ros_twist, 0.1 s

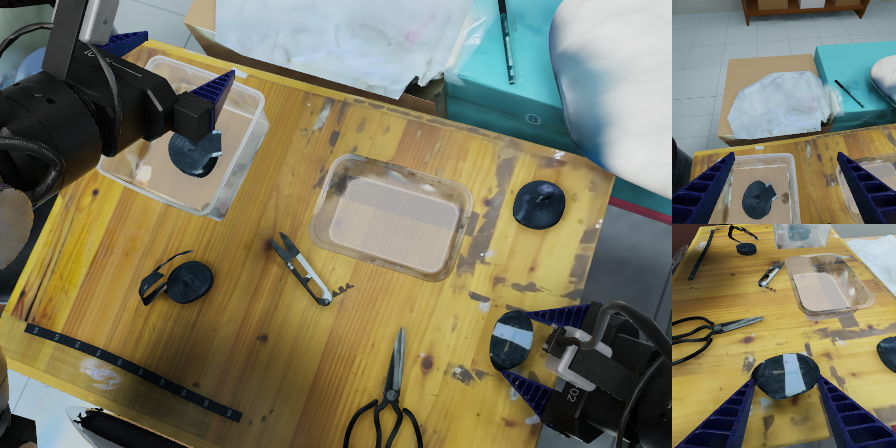R 300 -161 50, 9 83 -55, 99 -11 0, 63. L 435 223 241, 80 -12 -59, -14 -99 1, 103. Camera 209 -142 857, 18 25 -95, 35 -92 -18

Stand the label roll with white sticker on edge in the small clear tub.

right_twist: {linear: {x: 0.054, y: 0.068, z: 0.103}, angular: {x: 0.36, y: 0.11, z: -0.23}}
right_gripper: {position: 0.023}
left_twist: {linear: {x: 0.000, y: 0.000, z: 0.000}, angular: {x: 0.00, y: 0.00, z: 0.00}}
left_gripper: {position: 0.103}
